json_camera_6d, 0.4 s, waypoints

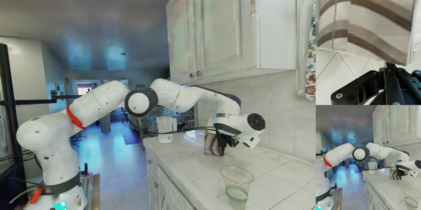R 427 206 786, 15 42 89, 5 -91 42, 0. Camera 388, -7 -100 -7
{"arm": {"position": [0.427, 0.206, 0.786], "rotation": [-0.987, 0.018, 0.160, 0.051, -0.906, 0.419], "gripper": 0.000}}

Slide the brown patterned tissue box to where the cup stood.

{"arm": {"position": [0.396, 0.207, 0.813], "rotation": [-0.998, 0.066, -0.006, -0.062, -0.905, 0.421], "gripper": 0.000}}
